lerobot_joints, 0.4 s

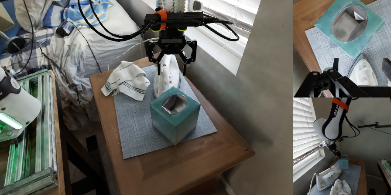R joints -13 22 5 -127 -30 137 -40, 488 -120 184, -20 -29 -94, -83 55 1, 74. Camera 284 -493 546, 19 65 -74, 90 -41 -13
{"j1.pos": -13.0, "j2.pos": 22.4, "j3.pos": 5.2, "j4.pos": -127.2, "j5.pos": -29.9, "j6.pos": 136.6, "j7.pos": -39.6, "grip.pos": 84}

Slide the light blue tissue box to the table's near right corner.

{"j1.pos": -14.1, "j2.pos": 23.3, "j3.pos": 6.1, "j4.pos": -126.6, "j5.pos": -30.9, "j6.pos": 137.1, "j7.pos": -39.2, "grip.pos": 85}
